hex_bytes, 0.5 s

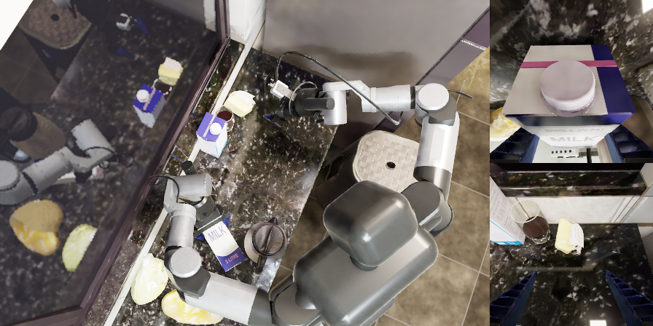R 103 1407 556, -65 70 30, 42 0 91, 103. L -84 1484 122, 22 91 -36, 85 0 53, 75. Camera 1541, 1 97 24, 100 -1 0

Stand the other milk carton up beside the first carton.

8008008008008008000107E47F573E800800800A6C
